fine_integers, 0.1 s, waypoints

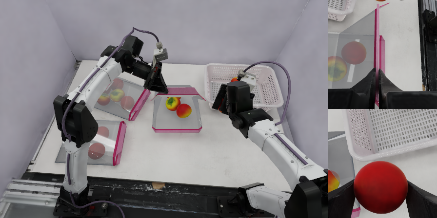R 350 -261 183, 82 -16 -55, -29 -95 -15, 70. L 378 -16 242, -15 -90 -41, -94 0 33, 3. Camera -129 -27 838, 57 3 -82, 1 -100 -3
34997,-26055,18295,27179,-5172,14818,6961,37807,-1618,24230,16009,-12962,6551,330

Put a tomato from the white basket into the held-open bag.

31722,-24870,17899,26884,-4068,15333,3483,37731,-1568,24281,15968,-12914,6484,0
